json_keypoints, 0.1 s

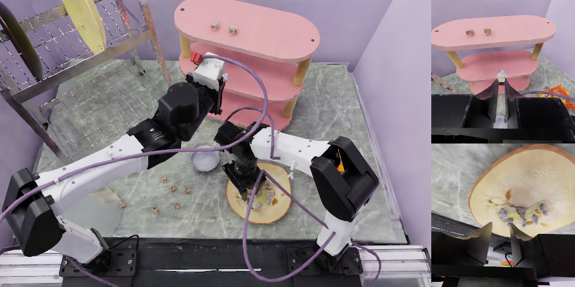R 189 -107 53, -3 1 -100, 51 -86 -2, 35. L 352 -18 352, 89 -46 -4, -46 -89 -2, 13. Camera -174 7 947, 51 -2 -86, -1 -100 1
{"right": {"points": [192.4, -108.4, 172.9, 175.1, -83.4, 53.6, 203.0, -130.6, 52.3]}, "left": {"points": [245.3, 37.5, 357.3, 344.3, -32.1, 351.8, 359.3, -3.2, 352.4]}}

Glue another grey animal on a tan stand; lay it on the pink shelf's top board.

{"right": {"points": [187.3, -108.5, 170.1, 172.3, -86.0, 50.0, 201.0, -132.4, 50.1]}, "left": {"points": [278.3, -2.9, 410.1, 383.8, -58.2, 390.5, 393.6, -33.7, 391.7]}}
